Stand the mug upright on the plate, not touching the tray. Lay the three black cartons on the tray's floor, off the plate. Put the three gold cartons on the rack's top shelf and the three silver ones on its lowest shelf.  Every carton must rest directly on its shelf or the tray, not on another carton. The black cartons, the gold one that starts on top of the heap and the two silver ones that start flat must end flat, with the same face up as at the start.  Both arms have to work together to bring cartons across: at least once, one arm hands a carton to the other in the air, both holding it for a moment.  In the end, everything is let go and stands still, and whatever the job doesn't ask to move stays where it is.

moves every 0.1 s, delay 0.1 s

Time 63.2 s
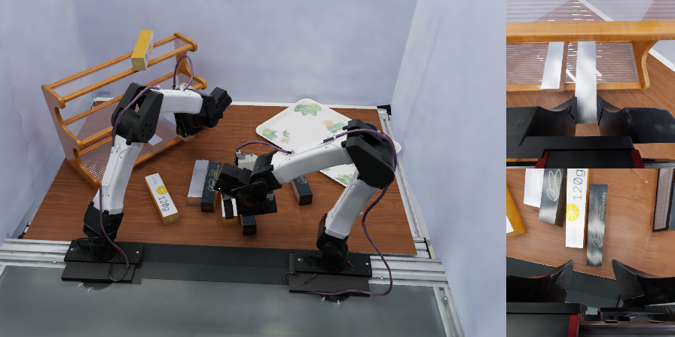C542 R498733461486576564598501520084 L441730551436545562570501571031

R503497511507506499500 L500496500
R504497510507505499500 L500497500
R504498509506505498500
R504498508506504498500
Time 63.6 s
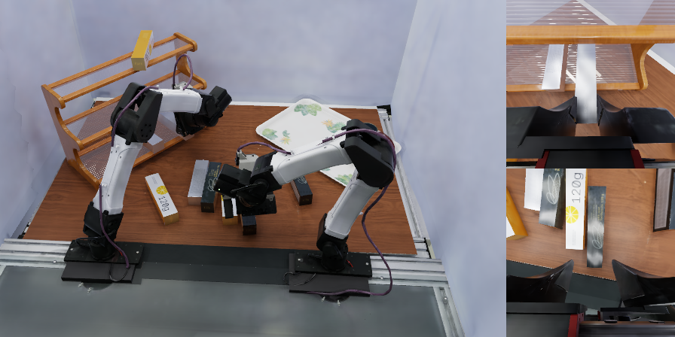C542 R498733462487574566598501518084 L441729551437545563570500571031

R503498506504502498500
R502497504503501499500
R501497502
R500498501
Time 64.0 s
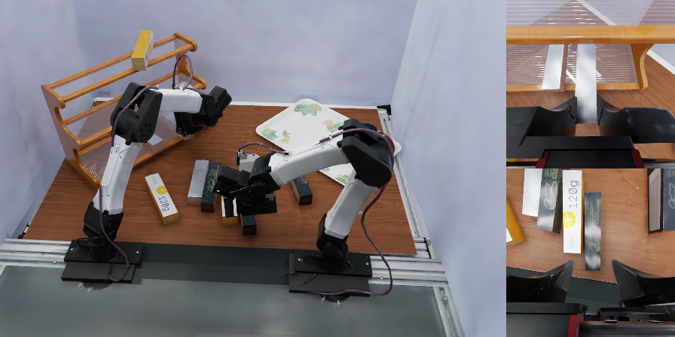C542 R499732463490572569599499515084 L441729551437545563570500571031

hold
hold
hold
R501505501501500500474 L495503505
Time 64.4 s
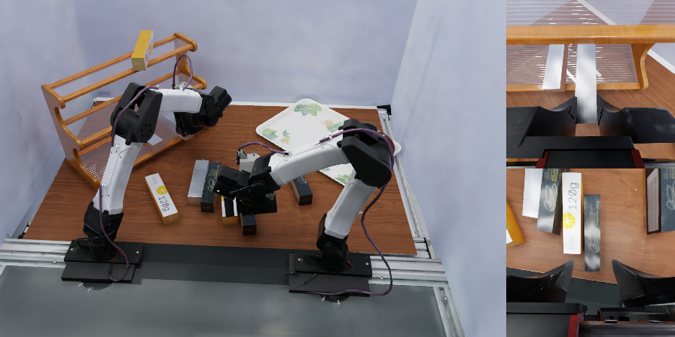C542 R499732464490571570599499515084 L441729551436545562570500571031

R503512504502500501475 L490507510
R503520504502500501481 L484512517
R503527504 L481517521500500501490
R500521503 L487517516
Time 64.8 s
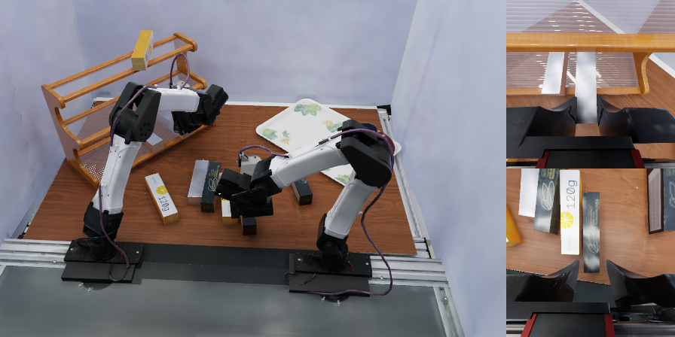C542 R500735464490571570599499515060 L437729553436545562569499572031

R498518503 L491519514
R498516503 L494522512
R499516503 L495526511498502501490
R501516503 L494527510497502501490
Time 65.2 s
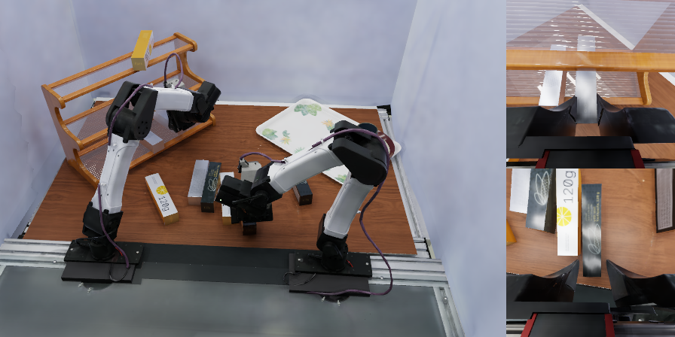C542 R499740464489570570599500515060 L433729557435544562568498573031

R501513503 L494528509497501501490
R501511503 L496531507496502502490
R502510502 L497533505496502502490
R503509502 L499534504496502502490
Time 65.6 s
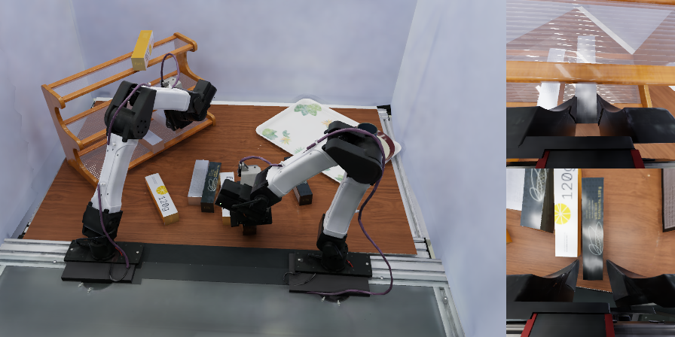C542 R499743464488570570599501515060 L431730560435543562568497573031

R504507502 L499534503496502502490
R504505502 L499533503496502501490
R504505502 L500530502496502501490
R504505502 L500528501496502501490
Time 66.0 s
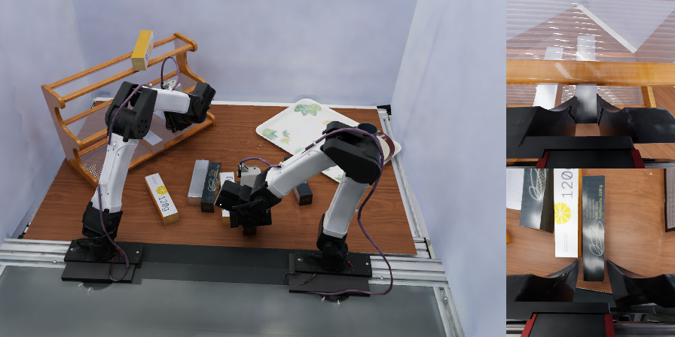C542 R498744464488570571599502515060 L430733561435543563568497573031

R504505502 L501526500496502502490
R504505502 L501526500496502502490
R503503502 L501526499496501502490
R502501501 L501526499496501502490
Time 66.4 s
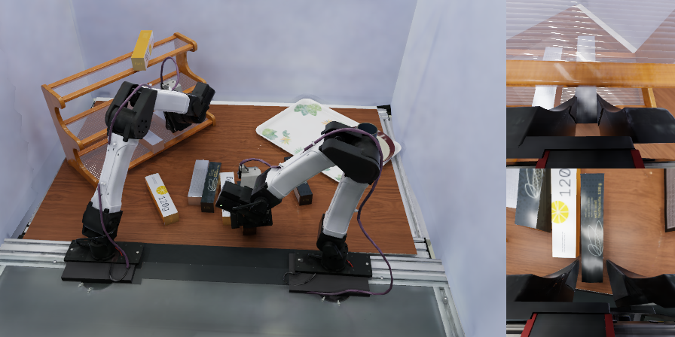C542 R499745464489570571599500516060 L430733562435543563569497573031

L500524498496501502490
L500516498497501501490
L501504500
L502499501
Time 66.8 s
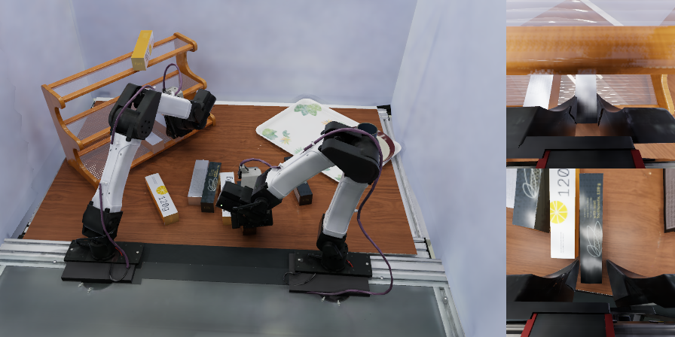C542 R499745464489570571599500516060 L430739561435544562569501572031

hold
hold
R500500500500500500460 L501499500500500500533
R500500500500500500460 L501499500500500500532
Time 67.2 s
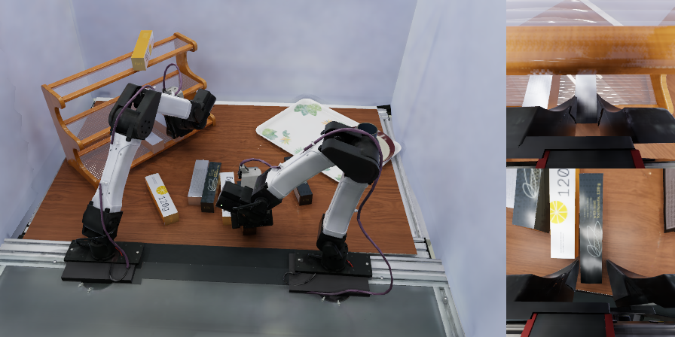C542 R499745464489570571599500516049 L430739561435544562569501572031

R500500500500500500460 L501499500500500500531
R500500500500500500463
R500500500500500500463
R500499500500500500463
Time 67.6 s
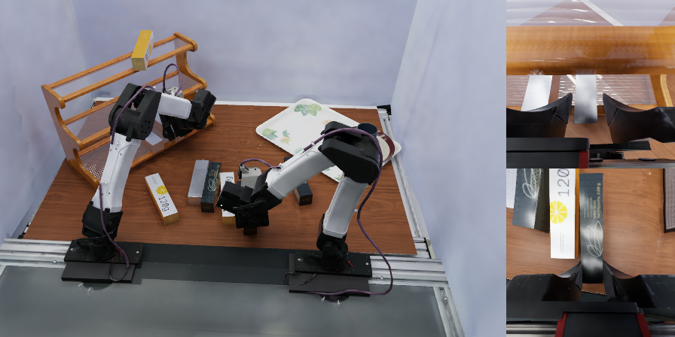C542 R499745465489570571599500516037 L430739561435544562569501572062

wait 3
L503497492498500501500
L505495484497499502500
R505490502501500499490 L514489475497499502500
R511481505503500498490 L520482470498499501500
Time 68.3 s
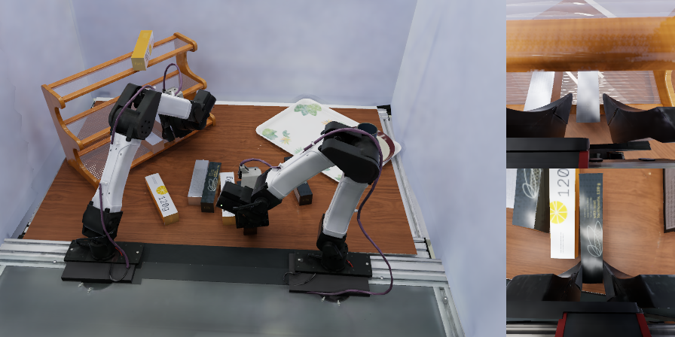C542 R499745465489570571599500516037 L430740559435546560569504572062

R514465508502500499490 L530473467501500499500
R513452512502499502490 L534466466503501497500
R513444528502499505490 L532464456504503495500
R510439541502498507490 L529461450506504493500
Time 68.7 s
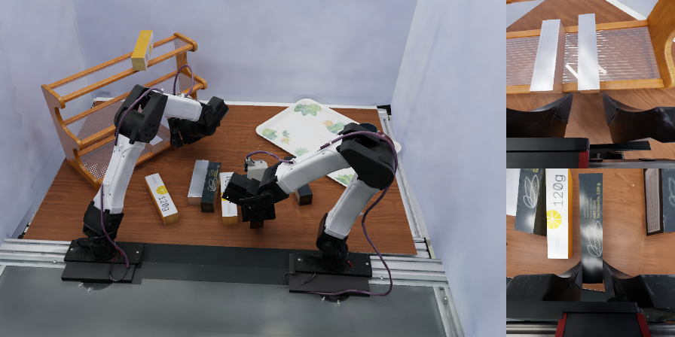C542 R505738467490569572599499515037 L439740550436548560571507570062

R513445558502498506490 L515468437504506493500
R513451567502496504490 L502480425501508495500
R513461575502494503490 L487491416497510497500
R511463582503492504490 L481495414496510496500
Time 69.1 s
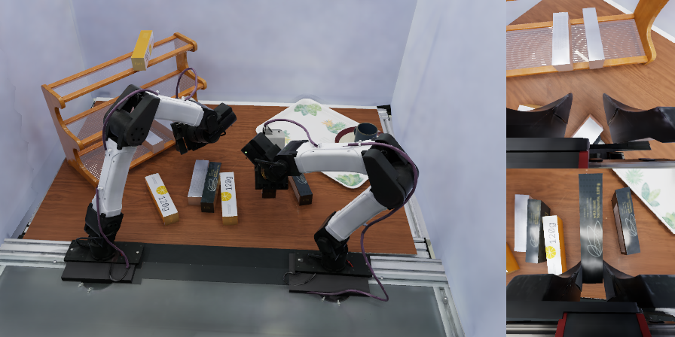C542 R517724487497569573600501504037 L445732528445550567578504562062

R509469588504491504490 L478495418497510495500
R509471592505490504490 L478493423498510494500
R510474594506490505490 L478495431498509494500
R511475596506491505490 L477498437497508496500
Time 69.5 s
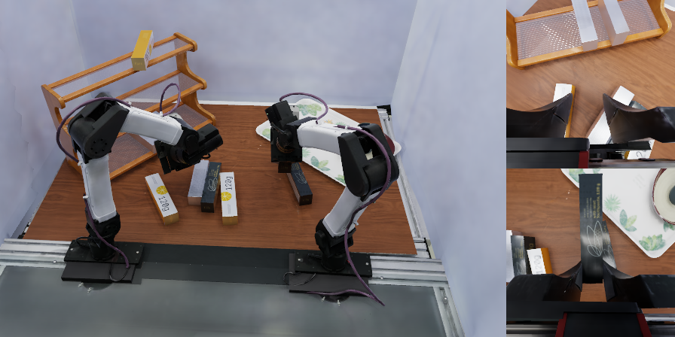C542 R528722511502573568600497500037 L439729504456553572586501552062

R513477596507491505490 L480502448497506497500
R514478595508492504490 L482506455497505497500
R513481588508492504490 L483512466497503499500
R512482582508493504490 L483517474497502501500
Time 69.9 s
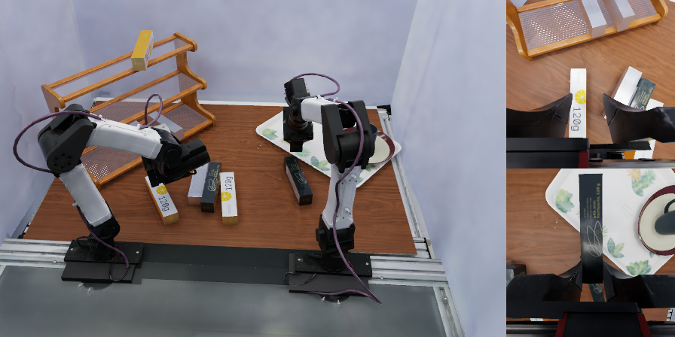C542 R537723533503575566600497499037 L436729492463555575589498545062

R508483573509493504490 L486515483497500502500
R506485565509494504490 L490511489497500502500
R500492548507494504490 L493506493
R496498535506495504490 L494505494
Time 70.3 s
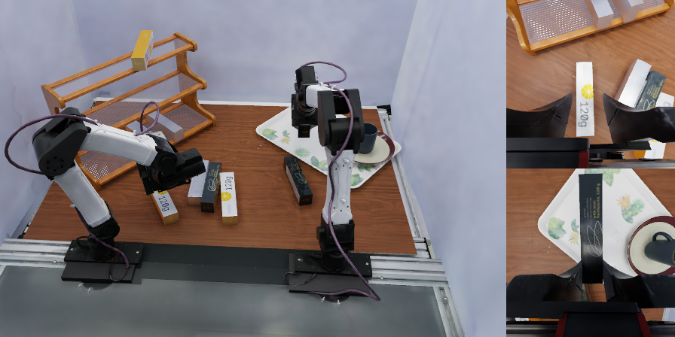C542 R544725551503575566600496499037 L434731488464556574590499544062

R492495523506495505490 L493505494
R490488519507495505490 L493505494
R489481520509495505490 L494504494
R490479520509495505490 L496502496
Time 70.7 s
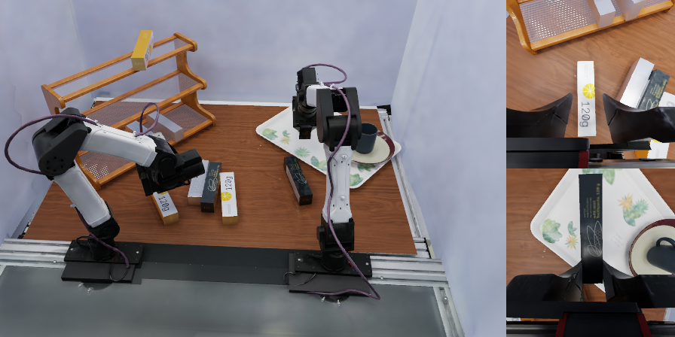C542 R545729554503577564600496500037 L433732487463557574590500545062

R490479520509495505490 L498500498
R490479520509496505490
R491480519509496504490
R493485515508497503490
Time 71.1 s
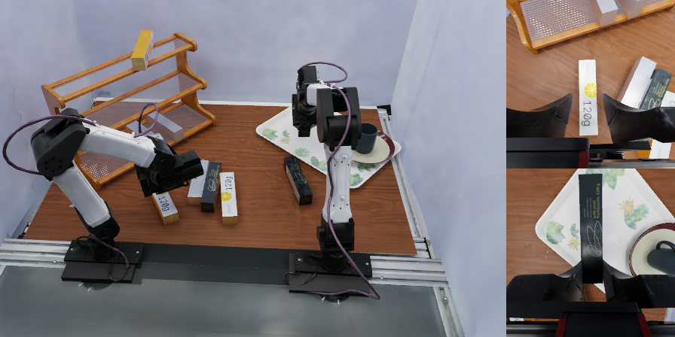C542 R544727556500575566600498502037 L432733487463557574590500545062

R496492509505498502490
R498497504
hold
hold
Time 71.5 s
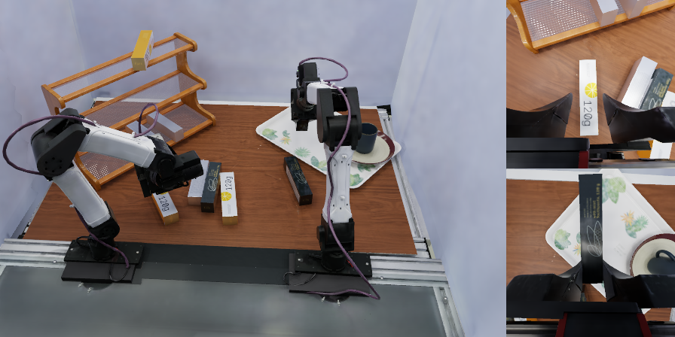C542 R542724559496571570600501505037 L432733486463557573590500545062

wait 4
R502509500 L500507500500499500500
R502517500 L500515500500498501500
R503528500501501499490 L500523500
R503539498 L503528501
R503537495 L505522503
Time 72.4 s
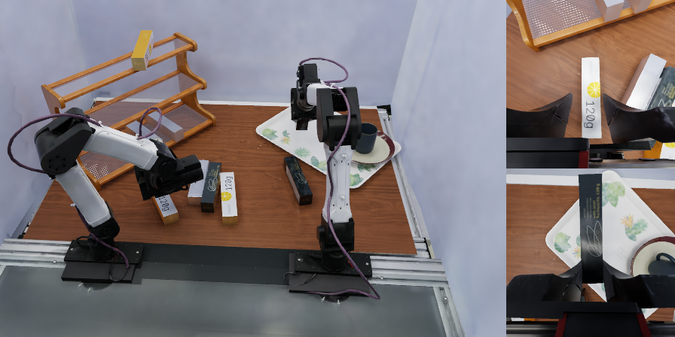C542 R542726560496569572600501504037 L430737485461557572589504546062

R503536495 L508518504502499496500
R503529497 L507517504502500497500
R503525497 L505519503
R503526496 L504521500
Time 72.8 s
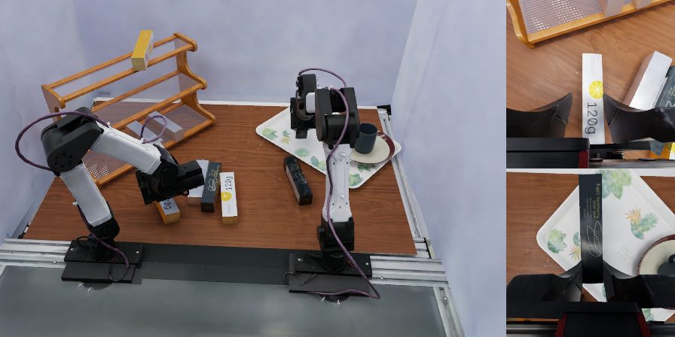C542 R543734560496570572600501504037 L432740487462555574589500546062

R503526494 L500522497497500501500
R503524493 L496521494495500503500
R503522492 L492520493494500505500
R502521492 L493515494495500504500
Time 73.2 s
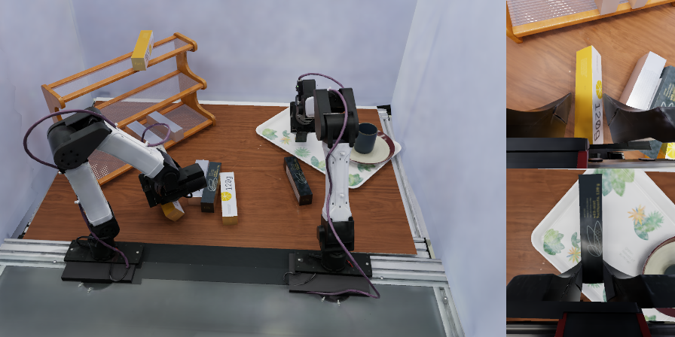C542 R543739561496569572600501504037 L433745487462556574589498546063

R503521492 L498508498497500502500
R502522492 L500505499
R503519491 L500505500
R502517490 L499505500
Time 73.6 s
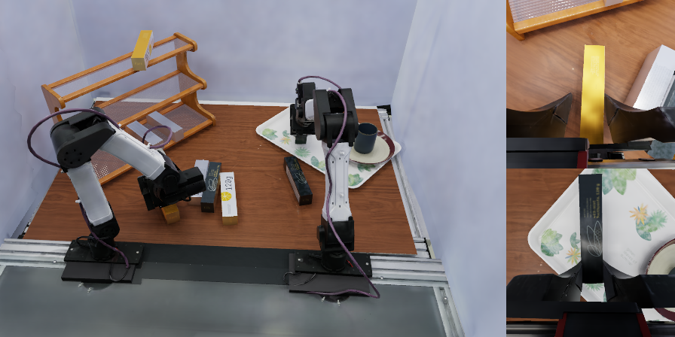C542 R543741562496568573600501504037 L432746486462556573589499546063

R502514490 L499504500
R502513491 L499504500
R502513490 L499502500
R503513490497500498490
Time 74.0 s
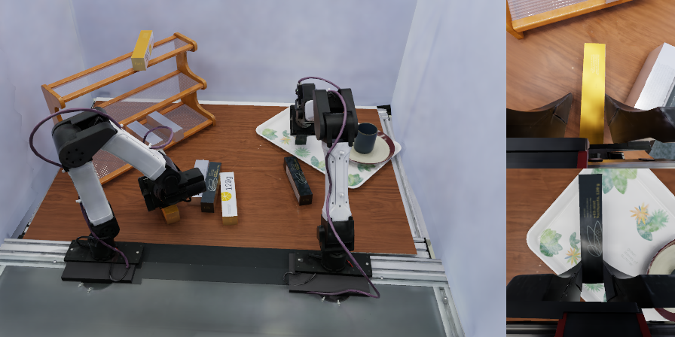C542 R543741562496568573600501504037 L433746486462557573589500546063

R502512491497500498490
R502507494
R501502498
R501502498
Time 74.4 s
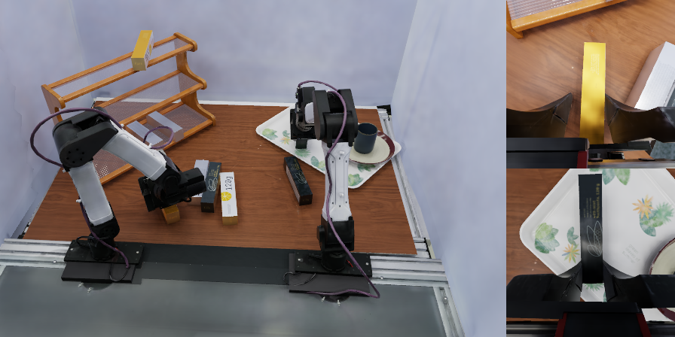C542 R543744560497570572600500505037 L433747486462557573589500546063

R501502498
R500501498
R500501498
R500501498
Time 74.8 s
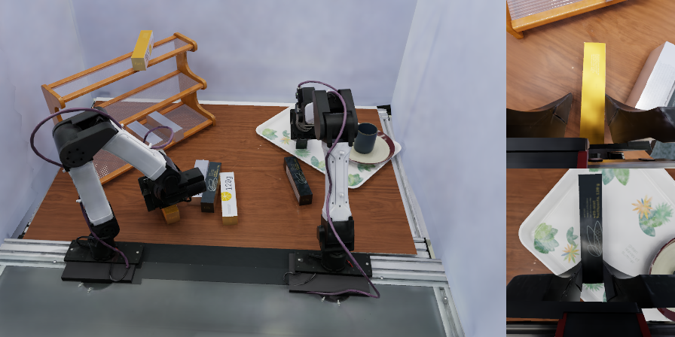C542 R544744560498570572600499504037 L432747486462557573589501546063

R500501498
R499501498
R499501498
R499501498
R499501498
R499501498
R499501498
R499501498
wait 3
R500501499499500501525 L500500500501500500460
R500501499499500501525 L500500500501500500460
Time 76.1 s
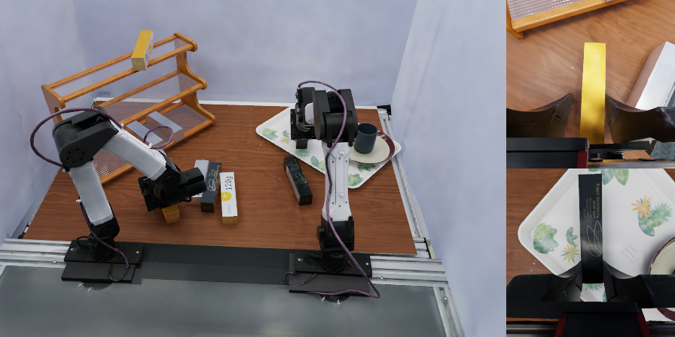C542 R544744560498570572600499504037 L432747486462557573589501546054

R500501499499500501524 L500500500501500500460
L500499501501500500466
L501499501501500500466
L501499501501500500466
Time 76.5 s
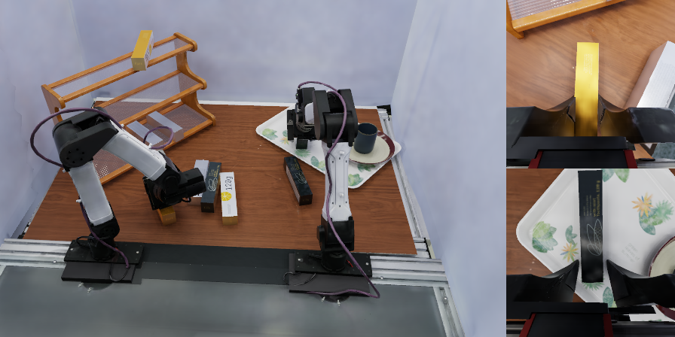C542 R544745559498570571600499504061 L432747486462557572589501546035

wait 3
R499494497500500500500
R500488493498500500500
R500476490 L497491501501500502490
R500462488 L494483502502500504490
R498441489503499501500 L492472502501501505490
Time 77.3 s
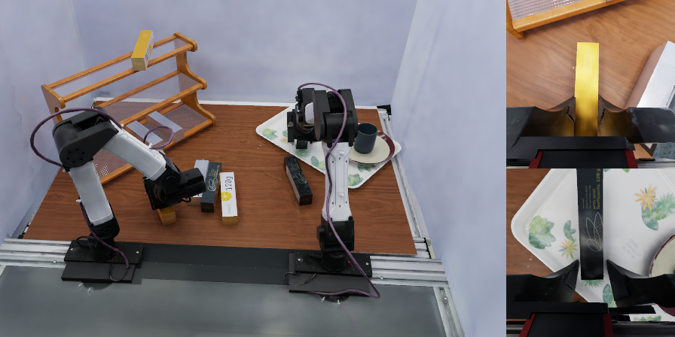C542 R544745555498574567600499504061 L431747486461557572589502546034

R497427491506499501500 L492461502501501505490
R493429484507497501500 L497442505502501502490
R490437477507495502500 L500429508503501501490
R487459459504493501500 L499416511503502501490
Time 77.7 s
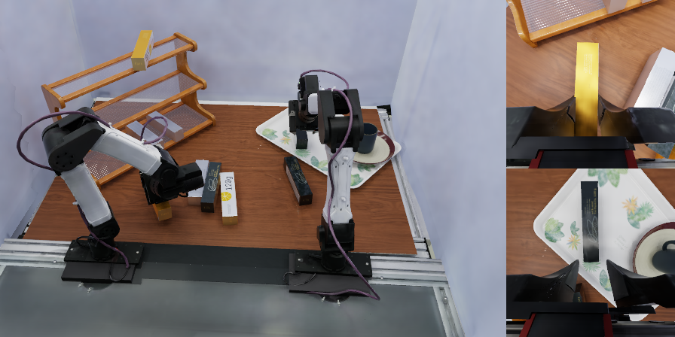C542 R544726552498570571600499504061 L431736486461557573589503546034

R485481441501491501500 L495410513502503501490
R482502427497489500500 L490406516502505501490
R482509425497489500500 L487405519502507501490
R484508434498489499500 L485409521501510501490
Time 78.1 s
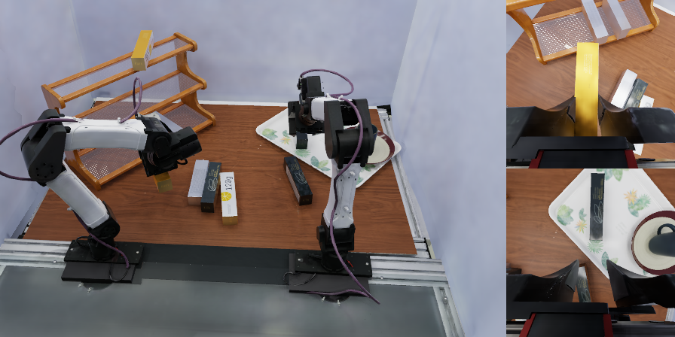C542 R541723535493570571599500510061 L432713491464556575589497545034

R486507441500490499500 L485414523500512501490
R488506454501491500500 L487420525500515500490
R490508461502492500500 L490423527500518499490
R492513473501494500500 L491421532501521498490
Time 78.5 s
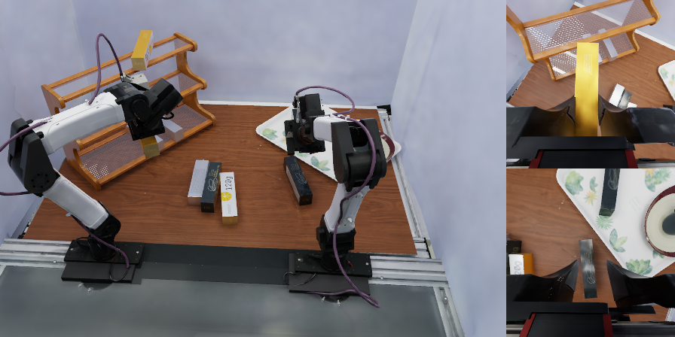C542 R538725516487572569598500518061 L425689498467554577591497541034

R494518482500495499500 L492417539504523496490
R495512493501496499500 L491416547506525496490
R496505500502497500500 L491420553508527498490
R496499504503497500500 L488429559508527500490
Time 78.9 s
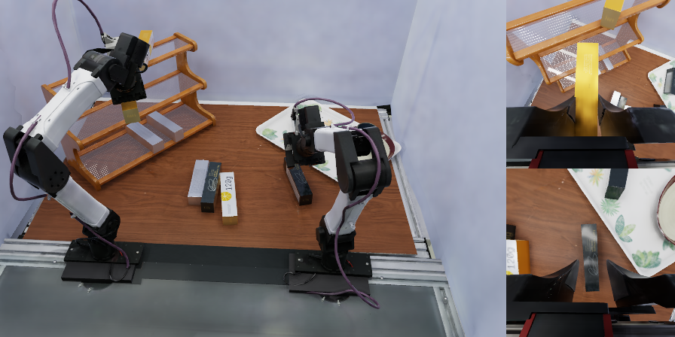C542 R537731509486574566598500520061 L416668509474555579594497533034

R496498504504497500500 L486434562508528501490
R496499503503497500500 L482443563508526501490
R496499503503497500500 L480452561508524502490
R497499502502498500500 L484464551507522502490
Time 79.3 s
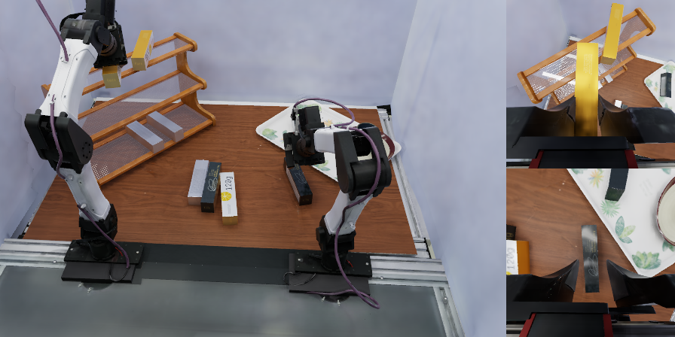C542 R537730510486573567598500521061 L404654527482556581597498523034

R497499502 L489471542506520502490
L497473533507518501490
L501473528508516500490
L504479523508513500490
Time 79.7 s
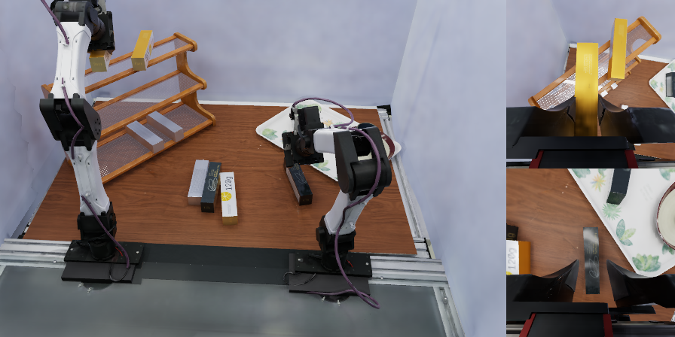C542 R536730510484571568597500523061 L396652541488559580599501514034

L506484521508511499490
L508484514508510499490
L508479510510509499490
L508472508512508499490
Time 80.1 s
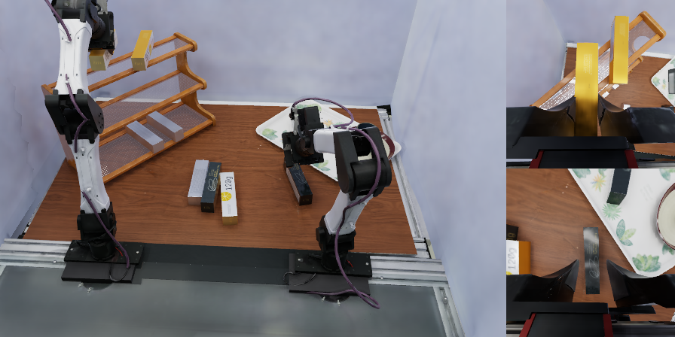C542 R536730510484571568597500523061 L395656545491562578600502510034

L507469507513507499490
L507469506513507498490
L507469507513507498490
L507473507512506498490
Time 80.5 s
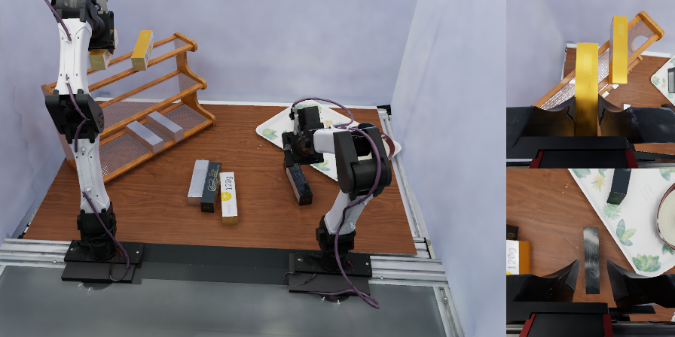C542 R536730510484571568597500523061 L395654545493561579600501508034

L506478507510505499490
L505485507508504499490
L503489504505502500490
L501492502504501500490
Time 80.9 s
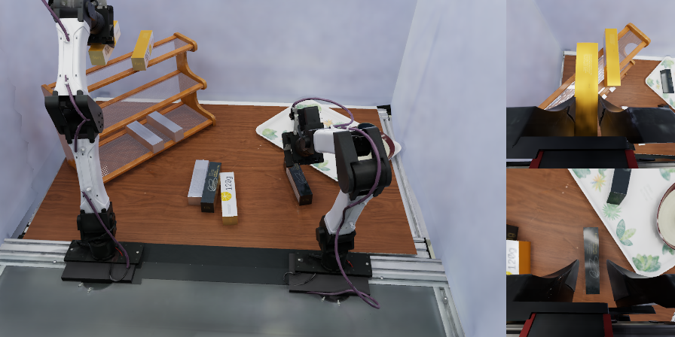C542 R536730510484571568597500523061 L397650548498555584600499503034

L500495499
L500497498
L499499497
L499500496
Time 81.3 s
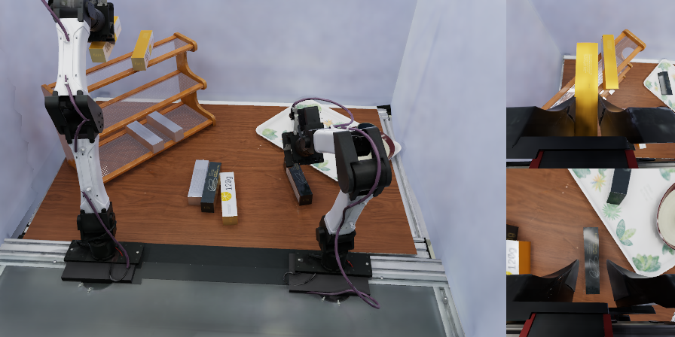C542 R536730510484571568597500523061 L397648548498553585600499503034

L499501496
L499502497
L499503498
L499504500
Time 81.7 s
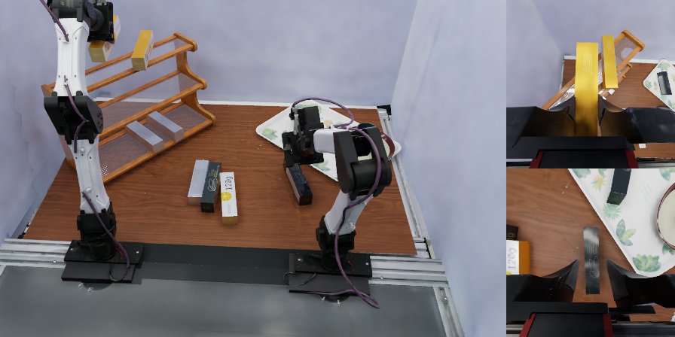C542 R536730510484571568597500523061 L397648547498552585600499503034

L499504500
L499502500
hold
hold
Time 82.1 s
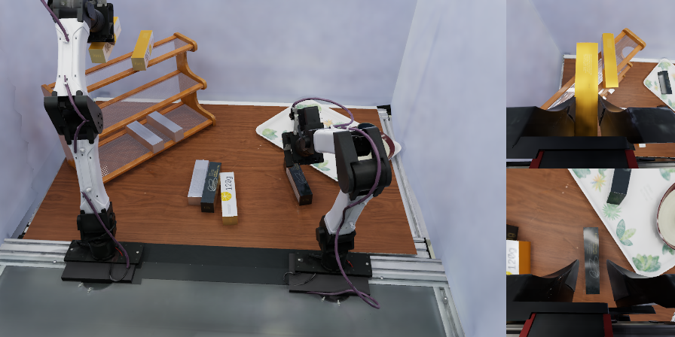C542 R536730510484572568597500523061 L397649547498553585600499503034

hold
R500507499501499500500 L499504501
R500514499502498501500 L500508502
R500522499 L500516505499499500490
R499523503503498501500 L500519509
R498519508505498500500 L500522518501499501490
R498515511506499500500 L501524524
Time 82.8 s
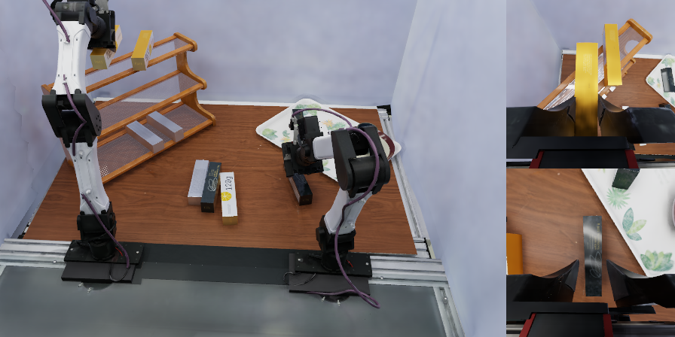C542 R536739507483574565597501524061 L397655547498557582600499503034

R498510512507499501500 L501523529502499501490
R499507512507499501500 L502522530501499500490
R499501512507499501500 L504513524
R499497511506499500500 L504518524
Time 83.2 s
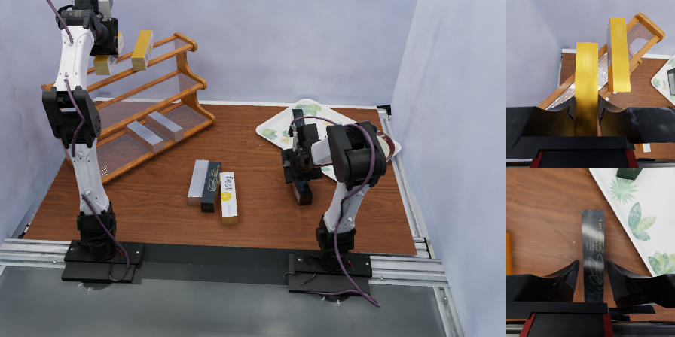C542 R536745507483574565597501524061 L396661552497557582600500504034

R499494510506499500500 L505525523498500500490
R500494508505499500500 L505528521496500500490
R500495507504500500500 L505528518496500500490
R500496506504500500500 L505528515496500499490
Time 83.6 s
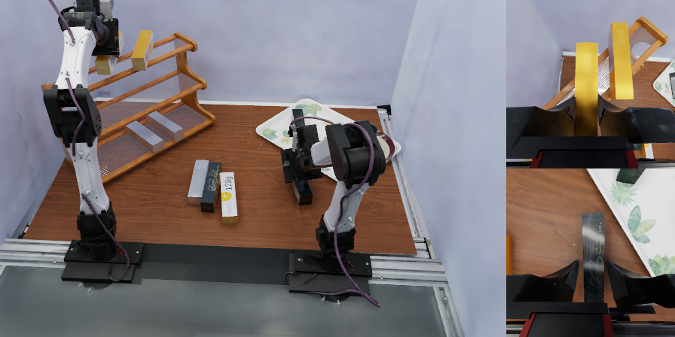C542 R536744508483572567597501525061 L395664556496556582600501505034

R500497505503500500500 L505526513497500499490
R500498504 L506523512
L506520511
L506518509
